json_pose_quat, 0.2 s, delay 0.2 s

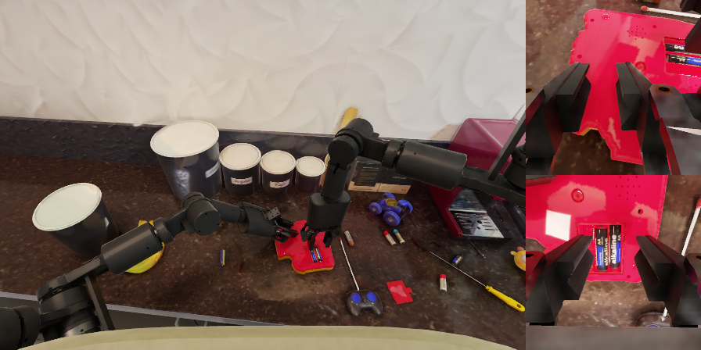R 513 -162 67, 0 -1 -100, 14 -99 1, 36. L 575 -87 47, 24 -73 -64, -95 -31 0, 22. Base. Camera 115 1 710, 73 0 -68, 0 -100 0
{"right": {"position": [0.513, -0.162, 0.067], "rotation": [0.003, 0.997, 0.071, 0.000], "gripper": 0.036}, "left": {"position": [0.575, -0.087, 0.047], "rotation": [0.248, 0.735, -0.530, 0.343], "gripper": 0.022}, "base": [0.000, 0.000, 0.000]}

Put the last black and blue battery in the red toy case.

{"right": {"position": [0.513, -0.164, 0.073]}, "left": {"position": [0.574, -0.087, 0.050], "rotation": [0.242, 0.736, -0.536, 0.335], "gripper": 0.021}}
